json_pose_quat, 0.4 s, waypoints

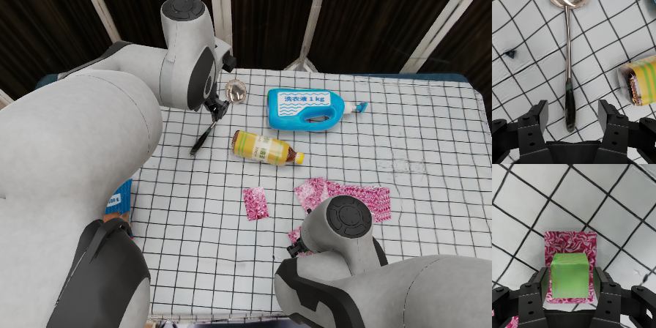R 335 -149 32, 0 1 -100, -56 83 1, 44. L 637 124 124, 0 0 -100, -49 -87 0, 50. Camera 231 5 841, 35 1 -94, 6 -100 1
{"right": {"position": [0.335, -0.149, 0.032], "rotation": [0.001, -0.294, 0.956, 0.003], "gripper": 0.044}, "left": {"position": [0.637, 0.124, 0.124], "rotation": [0.001, 0.968, -0.252, -0.001], "gripper": 0.050}}

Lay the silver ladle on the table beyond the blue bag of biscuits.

{"right": {"position": [0.337, -0.149, 0.065], "rotation": [0.000, -0.294, 0.956, 0.003], "gripper": 0.068}, "left": {"position": [0.639, 0.125, 0.120], "rotation": [-0.001, 0.969, -0.249, -0.002]}}
